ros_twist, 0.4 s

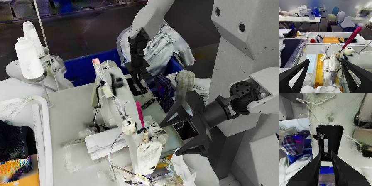R 327 -310 32, 0 -1 -100, 100 7 0, 28. L 439 233 270, 93 -3 -37, -3 -100 3, 89. Camera 666 594 781, -27 -71 -65, -93 37 0

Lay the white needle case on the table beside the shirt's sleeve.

right_twist: {linear: {x: -0.002, y: 0.001, z: -0.019}, angular: {x: 0.00, y: 0.00, z: 0.00}}
right_gripper: {position: 0.029}
left_twist: {linear: {x: 0.000, y: 0.000, z: 0.000}, angular: {x: 0.00, y: 0.00, z: 0.00}}
left_gripper: {position: 0.089}
